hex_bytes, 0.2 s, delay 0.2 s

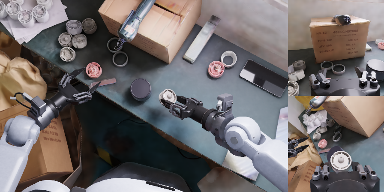R 82 1202 266, -64 60 48, 77 53 36, 52. L -178 1217 350, 66 32 68, 73 -8 -67, 75. Camera 1329, 0 97 22, 100 0 0

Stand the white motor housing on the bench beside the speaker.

7778208616707C95EEDE37475FD7F494B6CF7C9290
